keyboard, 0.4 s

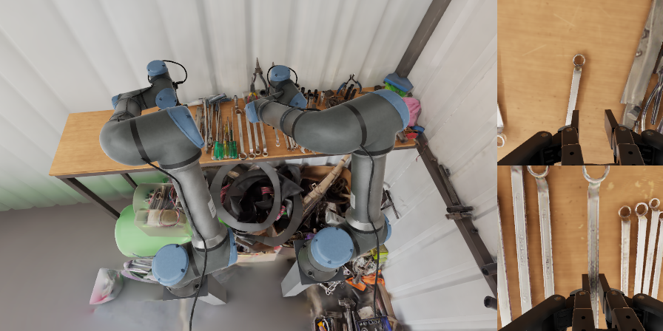R 103 980 807, 0 100 -1, 100 0 8, 12. L -364 959 826, 0 100 0, 97 0 23, 29. Camera 1050, -2 86 51, 100 2 0

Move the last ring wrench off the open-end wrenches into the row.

R> f2 x12 L> a111 f5 w2 q2 x1
